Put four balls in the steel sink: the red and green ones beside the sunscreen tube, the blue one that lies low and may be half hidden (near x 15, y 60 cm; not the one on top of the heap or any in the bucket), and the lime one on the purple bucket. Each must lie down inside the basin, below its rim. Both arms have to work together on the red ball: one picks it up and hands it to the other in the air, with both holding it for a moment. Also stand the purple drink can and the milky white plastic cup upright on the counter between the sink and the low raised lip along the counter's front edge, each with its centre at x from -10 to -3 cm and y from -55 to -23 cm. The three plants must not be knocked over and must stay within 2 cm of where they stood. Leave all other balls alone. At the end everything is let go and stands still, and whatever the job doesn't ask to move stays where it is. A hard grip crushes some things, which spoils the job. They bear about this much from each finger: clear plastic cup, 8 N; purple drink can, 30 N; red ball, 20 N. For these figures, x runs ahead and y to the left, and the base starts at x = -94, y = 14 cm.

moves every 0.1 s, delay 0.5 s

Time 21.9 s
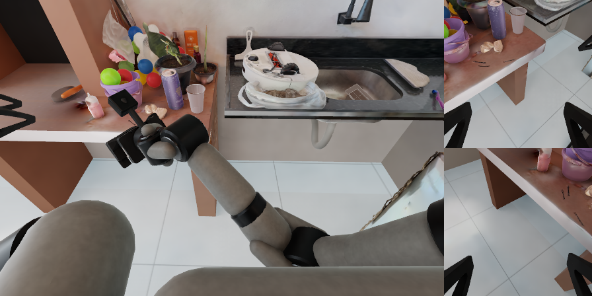C544 R438591353430550551559501581089e533592282 L388569353558546567576500434089e410566248

B519495499
B519495499
B519495499
B519495499
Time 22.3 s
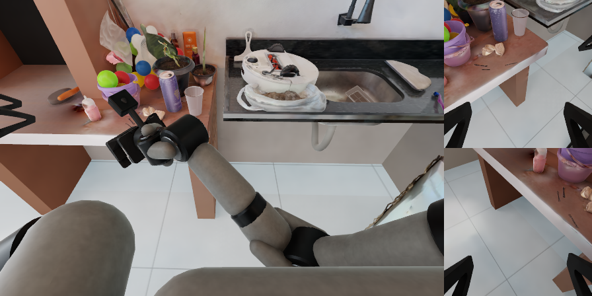C545 R442592352430550552560501580089e536592280 L393570353559546566575500434089e413567247

B519495499
B519494499
B518494499
B518494499
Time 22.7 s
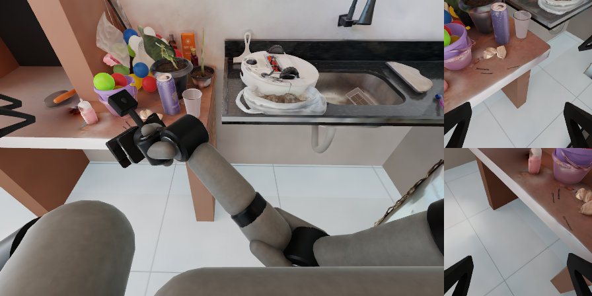C545 R438593352430550551559501580089e533593280 L388571352559546566575500434089e409568246

B518495499
B519495499
B519495500
B519495500
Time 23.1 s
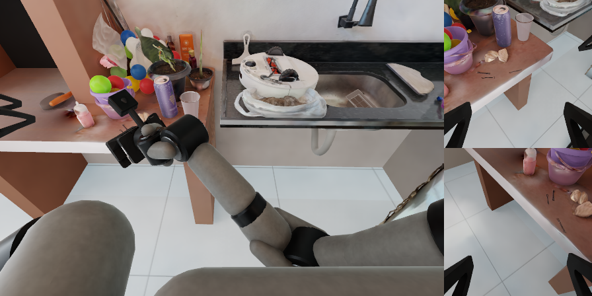C545 R441593352430550551559501580089e536594280 L392571353559546566575500434089e412569247

B519495499
B519495499
B519494499
B519494499
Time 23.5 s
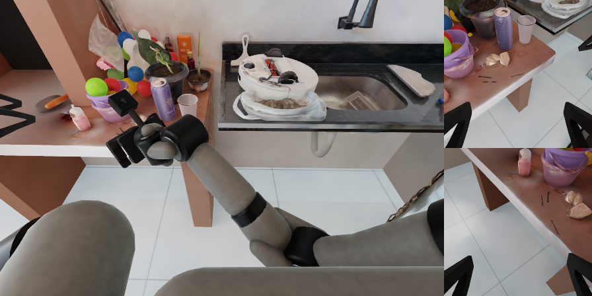C545 R444592352429550551558501581089e540592281 L395569352558546567576500435089e417567246

B519494499
B519495499
B518495499
B518495499
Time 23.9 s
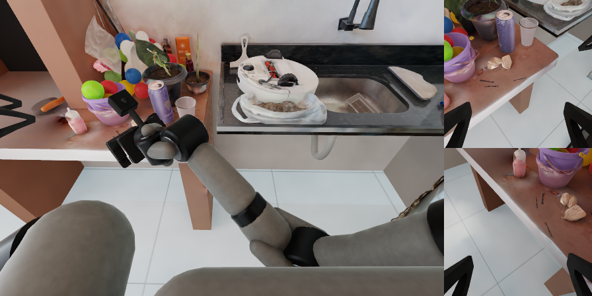C545 R441592353430550551559501580089e536592281 L391570354559546566575500434089e412567248

B518495499
B519495499
B519495499
B519494500
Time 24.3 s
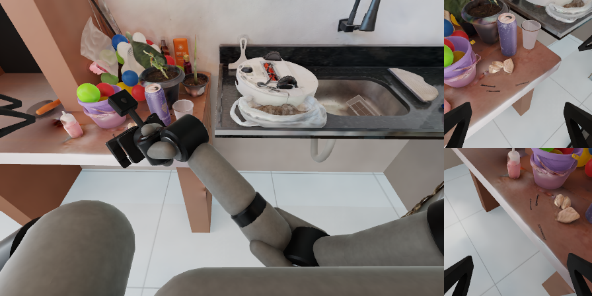C544 R440593354430550551559501581089e535594283 L390571355559546566575500434089e411568249

B519494499
B519494499
B519495499
B519495499
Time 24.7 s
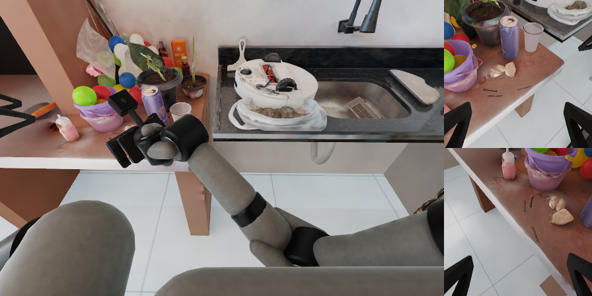C545 R438594349430550551559501581089e533595278 L388572350558546567575500434089e409569244

B519495499
B518495500
B518495499
B518495499
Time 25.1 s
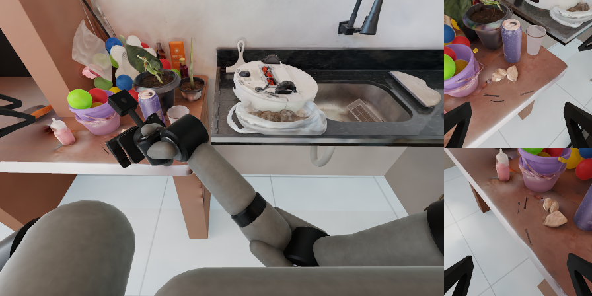C544 R439592354429550550558501581089e535593283 L390570354558546567576500435089e412567248

B519494499
B519494499
B519494499
B519495499
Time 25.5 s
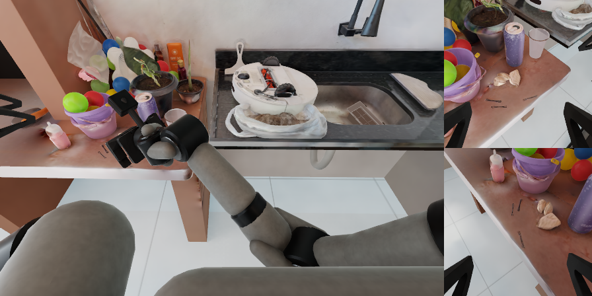C544 R442597354430550551559501581089e537598283 L392575354558546567575500434089e413572249

B519495499
B519495499
B519495499
B519495499
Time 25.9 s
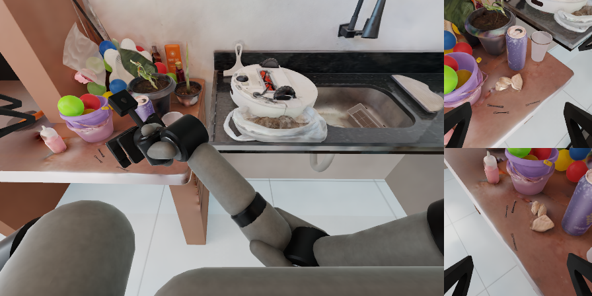C545 R439592351429550550558501581089e534592280 L389570350558546567576500435089e411567245

B519495500
B518494500
B518494499
B518494499
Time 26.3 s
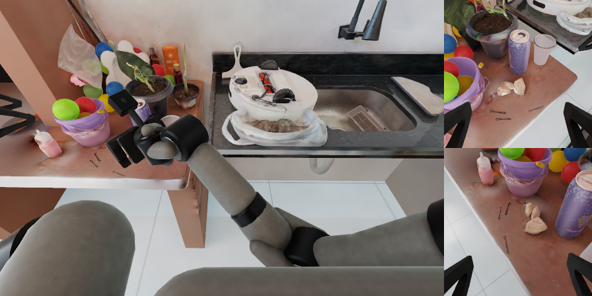C545 R440592349430550551559501581089e535592277 L390569349558546567575500434089e411567243

B519495499
B519495499
B519495499
B519495499
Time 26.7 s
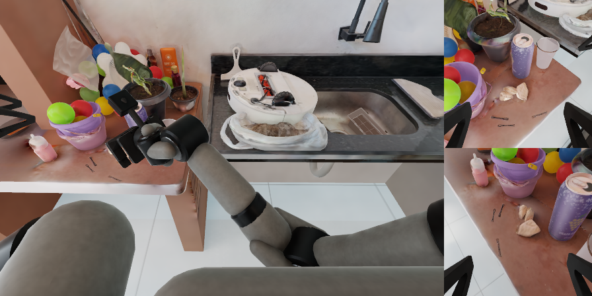C544 R441591355430550552560501580089e535592283 L392569356559546566575500433089e412566250

B519495499
B519495499
B519494499
B519494500
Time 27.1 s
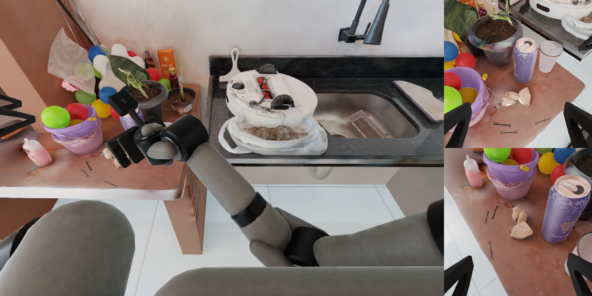C545 R440594354430550551559501581089e535594283 L391572354558546567575500434089e412569249

B519494499
B519495499
B519495499
B518495499
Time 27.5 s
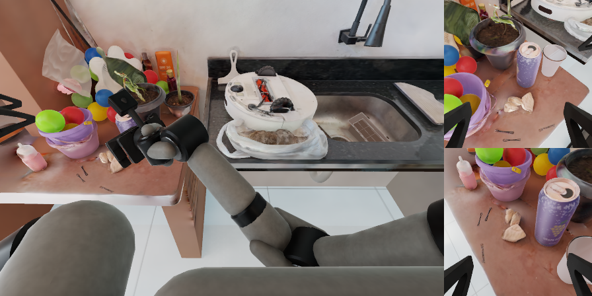C545 R441595353430550551559501581089e536595281 L391573353559546566575500434089e412570248

B518495499
B518495499
B519495500
B519494499
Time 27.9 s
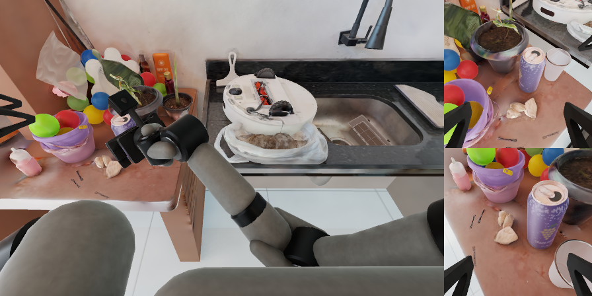C545 R439593353430550551559501581089e534594282 L390571354558546567575500434089e411568248

B519494499
B514496500
B509497500
hold
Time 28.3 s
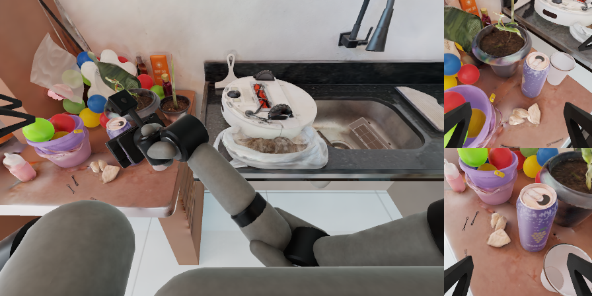C545 R440593349430550551559501581089e536593278 L391571350558546567575500434089e412568244

hold
hold
hold
R494504506
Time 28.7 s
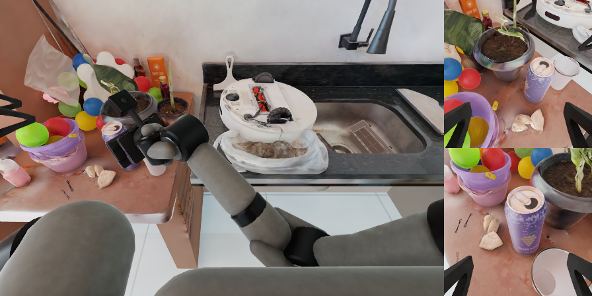C544 R438597354430550551559501581089e533597283 L389574354558546567575500434089e410572248

R487510512
R482516518
R480516523500500499500
R478516524
R477513523 Le497493497
R479511519 Le497492496
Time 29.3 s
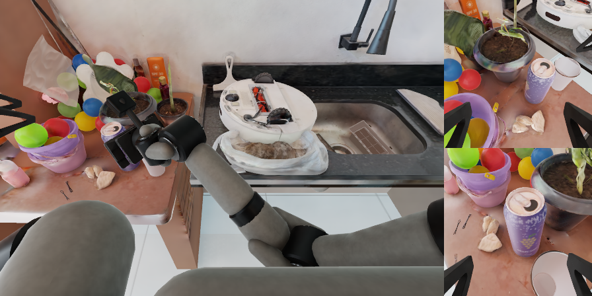C544 R436598354429550550558501581089e532596283 L389574354558546567575500434089e410572248

R482510517
R485506514
R487504511e489475513
R492499506501500500495e495483510
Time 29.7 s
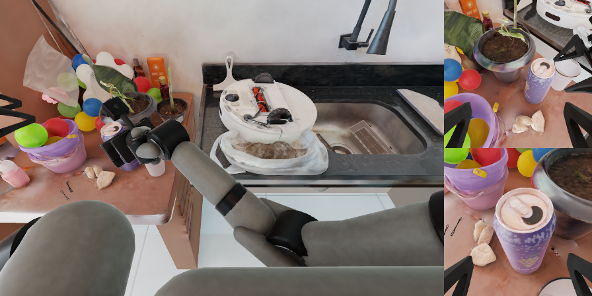C544 R427607363430551550558501581089e526591287 L389574354559546567575500434089e410572248

R499496504501501499495
R501496503501501500494
R502498502500501500494 L500498500
R502498502500501500494
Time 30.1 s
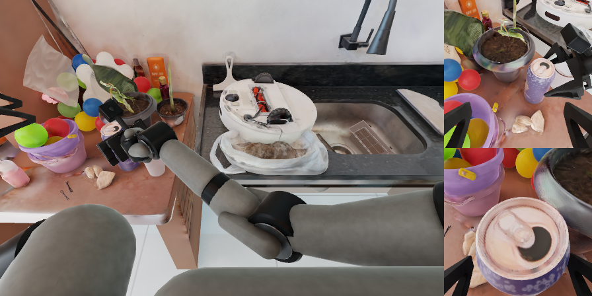C544 R419613369429551549557501582089e520583291 L389574354558547566575500434089e409570247

R502499502500501499494
R502499502500501499494
R501499501500500500494
R500499500500500500494
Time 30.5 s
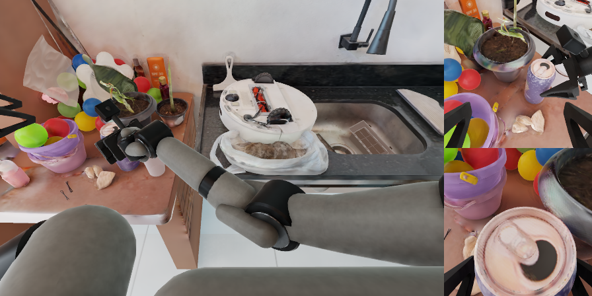C544 R419613369429551549557501582080e519580293 L389574354558546567575500434089e409570247

R501500500500500500494
R500500500500500500494
hold
hold
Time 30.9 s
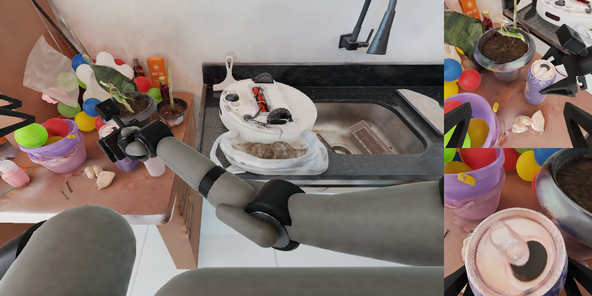C544 R419612370430551550558500581072e519580293 L389574354558546567575500434089e409570247

hold
R500488497500500500507
R499476493
R497465490
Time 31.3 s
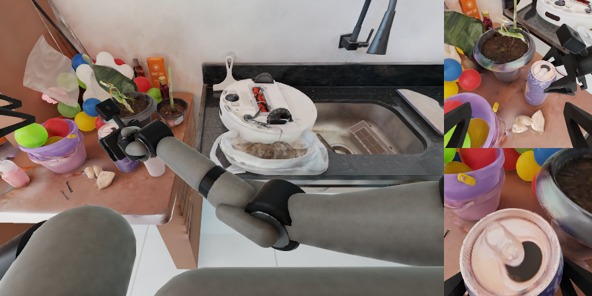C544 R419612370430551550558500581066e519580293 L389575354558546567575500434089e409570247

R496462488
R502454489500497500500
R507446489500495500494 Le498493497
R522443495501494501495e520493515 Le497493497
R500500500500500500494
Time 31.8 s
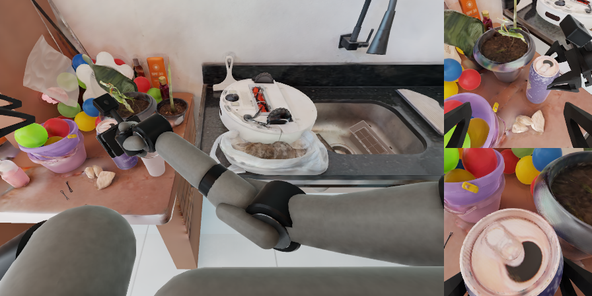C544 R419604368430551550558501581065e520580293 L389574354558546567575500434089e409570247

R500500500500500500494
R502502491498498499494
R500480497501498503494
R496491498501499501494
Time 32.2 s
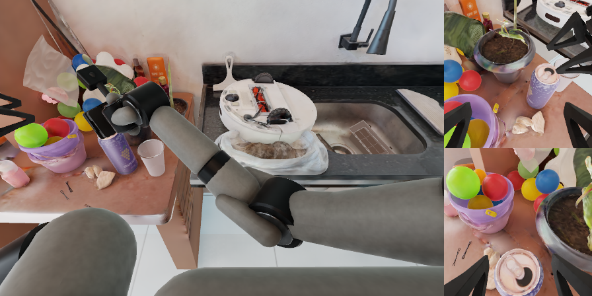C544 R422582363426549546554502584056e521579294 L389574354558546567575500434089e409569247

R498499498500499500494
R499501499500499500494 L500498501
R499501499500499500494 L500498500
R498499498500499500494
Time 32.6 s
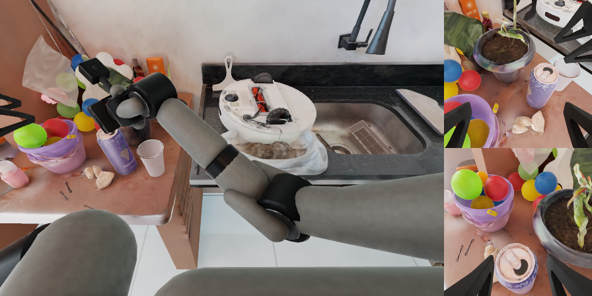C544 R423583364427549547555502584048e523579295 L389574354558547567575500434089e409569246

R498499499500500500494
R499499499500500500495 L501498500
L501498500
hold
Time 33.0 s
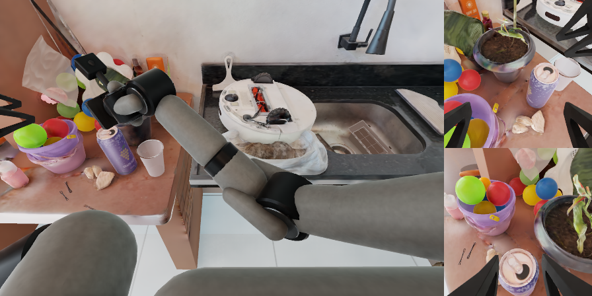C544 R422582364426549547554502584038e523578296 L388574354558547567575500434089e409569246

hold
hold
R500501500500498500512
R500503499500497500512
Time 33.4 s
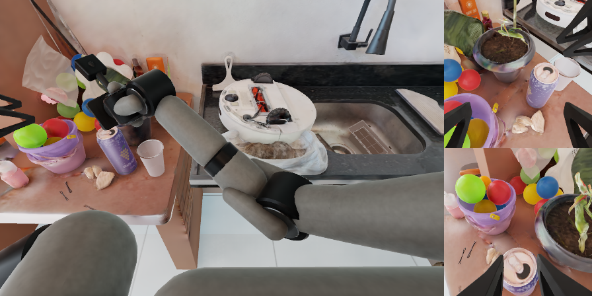C544 R422583364426549546554502584031e523578296 L388574354558546567575500434089e409569246

R501507499500495500527
R503511499500493500521
R503514499501493499532
R503516500501493499522
R500523501501493499519e513497506
R499531503501494499509e510497505
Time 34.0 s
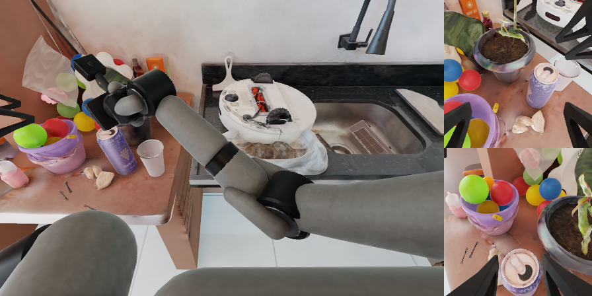C544 R422584363424549543550502586051e524578296 L388574354558546567575500434089e409569246

R499536502500496498505
R497535501500497498500
R493531502501497499500
R491529502500497499500
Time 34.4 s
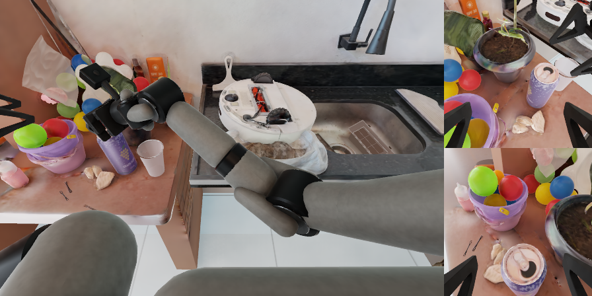C544 R422588363420547536542501591083e528579298 L388574354558546567576500434089e409569246

R488517502
R486508504
R491500503501500501495
R496498500500500500495
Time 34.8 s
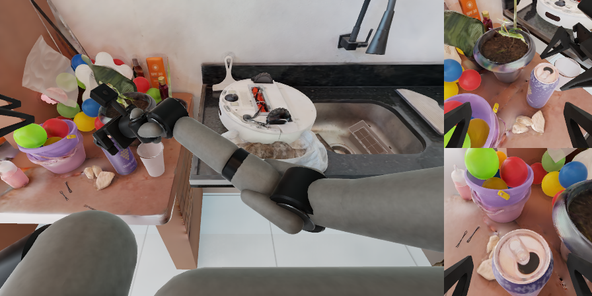C544 R421602364419548532537501593089e529578299 L388574354558546567576500434089e409569246

R499497501500500500492
R499498500500500500492
R500499501500500500492
R501500501500500499492
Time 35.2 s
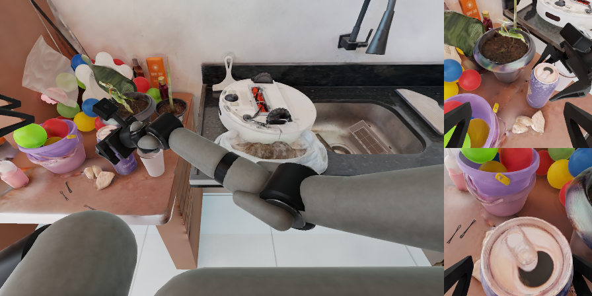C544 R416611365418549530535501594088e525576298 L388574354558546567576500434089e409569246

R501499501500500500492
R500500500500500500492
R500500500500500500494
R500500500500500500495
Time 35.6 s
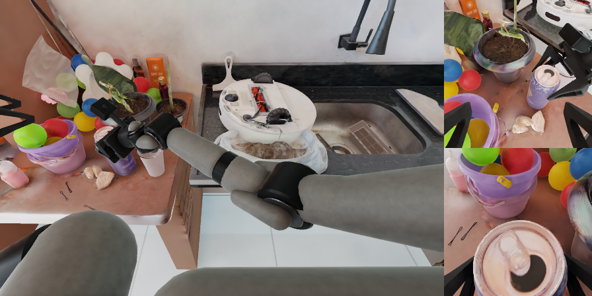C544 R416610365418549530535501594077e524575298 L388574354558546567575500434089e409569246

hold
hold
R500499500500500500507
hold
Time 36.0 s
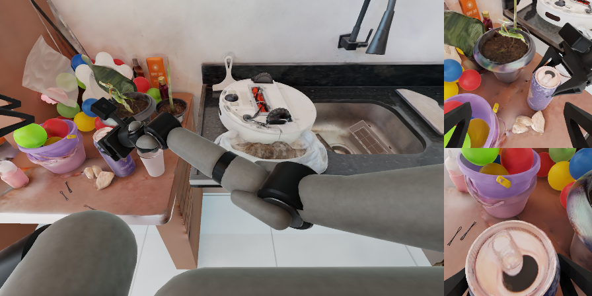C544 R416610365418549531535500594066e524575298 L388574354558546567575500434089e409569246

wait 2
R501490497 L499499501
R501480494
R500467490
R500463489
R506455490
R512448489
R528449495
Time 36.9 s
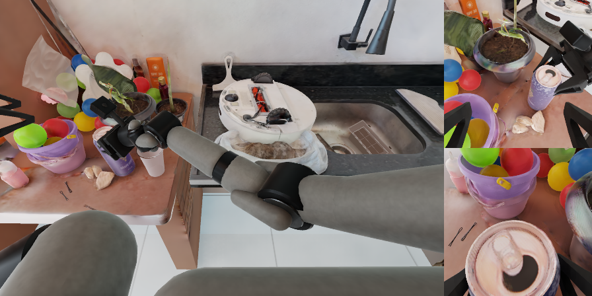C544 R416606364418548530535501594066e525575298 L388574354558546567575500434089e409569246

R542455501501501499500e528497511
R556471510500503498500
R561482511500503497500
R564490511500503498500
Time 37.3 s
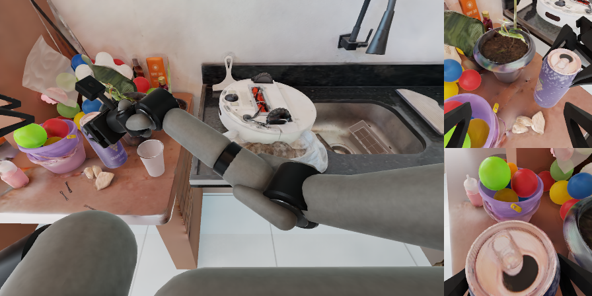C544 R418588360417548530535501594066e529576300 L388574354558546567576500434089e409569246

R564494510
R563497509500502498500
R565498511500503498500 Le498494497
R564499508499503499500 Le498494497
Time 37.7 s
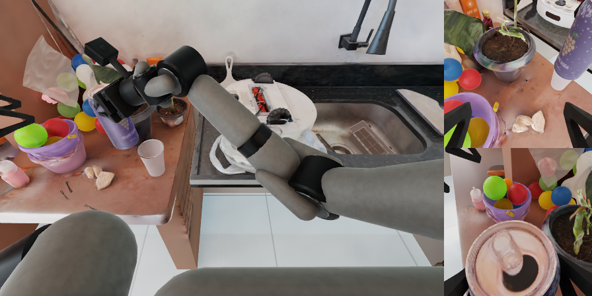C544 R437573362418548532537501593066e540577302 L388575354558547567576500434089e409569246

R564501508499504498500
R563504506499504498500 L498499499
R563503506499503499500 L499498499
R564503506499503499500
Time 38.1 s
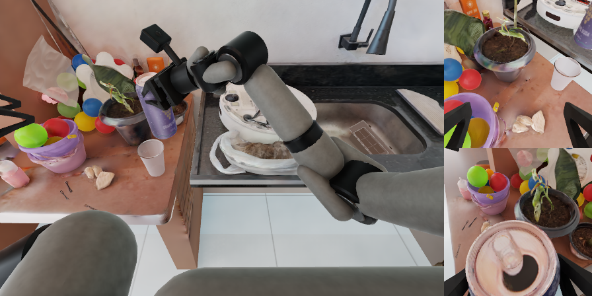C544 R462569367419548535540500592066e557580302 L389574354559546567575500434089e408568246

R564503505500504499500
R561502503500504499500
R561504503499503499500e540492477
R561504503500504499500e539490476
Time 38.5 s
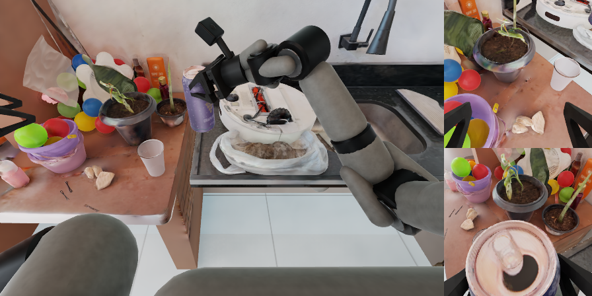C544 R488569371422548539545501589066e574581297 L388574354558547567575500434089e408567246

R562504502500505499500
R561505500499504499500 L508506500
R560506500499504499500 L515514500501501499500
R560506500499504499500 L523522499501503498500
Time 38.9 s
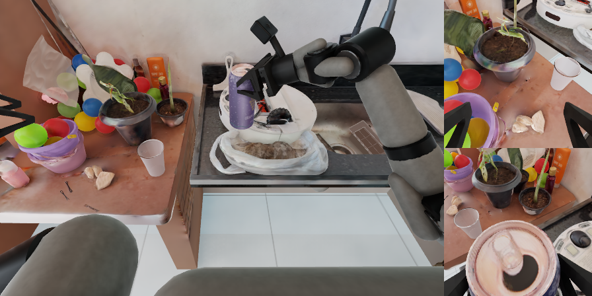C544 R514570374424548544551501586066e590581289 L388575354558547567575500434089e408567246

R561508500499505499500 L524527498501502498500
R561509498499505500500 L527529498500503498500
R560508497498505500500 L527527498501503498500
R560509497498506500500 L526526498501502498500
